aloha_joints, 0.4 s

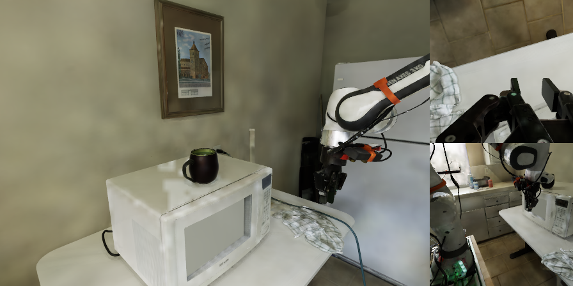R joints -2 -17 -5 -144 12 127 2, 431 -10 278, 0 20 -98, 30 93 19, 33. Camera 224 725 628, 67 -71 -23, -73 -68 -2
[-0.031, -0.291, -0.086, -2.514, 0.218, 2.217, 0.041, 0.37]

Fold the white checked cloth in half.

[-0.066, -0.130, -0.131, -2.435, 0.218, 2.330, 0.010, 0.38]
